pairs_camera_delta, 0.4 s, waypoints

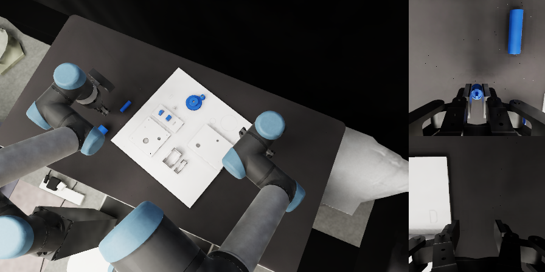R 170 41 1092, -1 25 97, 76 63 -15, 39. L -377 -99 1144, 0 24 97, 77 62 -15, 12. Camera 1130, 0 -24 -97

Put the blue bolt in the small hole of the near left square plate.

R: position x=+53 y=+124 z=-28 rotation rx=+0.3 ry=+0.3 rz=-0.4 | L: position x=+0 y=+0 z=+0 grip=-12
